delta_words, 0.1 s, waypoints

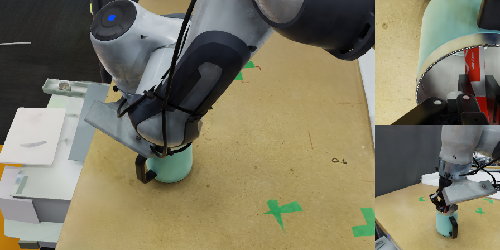R -33 765 697, 20 94 27, -80 -1 61, 16. Camera 860, 0 73 68, 100 0 0

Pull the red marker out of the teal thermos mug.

R right 5 up 54 away 4 tipaway 0 close 16
